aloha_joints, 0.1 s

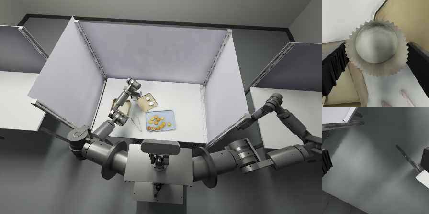R joints 80 25 -57 -111 115 105 9, 291 -608 371, 1 0 -100, 64 -77 1, 96. L joints 30 87 -65 -50 -17 110 -22, 621 314 95, 0 0 -100, -18 -98 0, 59. Camera -146 -4 1428, 46 2 -89, 7 -100 1
[0.518, 1.519, -1.140, -0.876, -0.300, 1.925, -0.389, 0.61, 1.397, 0.431, -0.999, -1.935, 2.012, 1.836, 0.157, 1.00]

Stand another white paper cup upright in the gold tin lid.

[0.474, 1.590, -1.072, -0.702, -0.329, 1.802, -0.257, 0.60, 1.397, 0.431, -0.999, -1.935, 2.012, 1.836, 0.157, 1.00]
